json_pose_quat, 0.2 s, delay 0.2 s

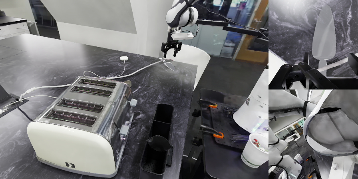R 433 -397 67, 0 0 -100, 80 59 0, 74. Camera 383 631 464, 23 -79 -57, -95 -30 4
{"arm": {"position": [0.433, -0.397, 0.067], "rotation": [0.000, 0.451, 0.893, -0.001], "gripper": 0.074}}

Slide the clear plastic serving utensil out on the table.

{"arm": {"position": [0.431, -0.394, 0.058], "rotation": [-0.001, 0.450, 0.893, 0.001], "gripper": 0.073}}
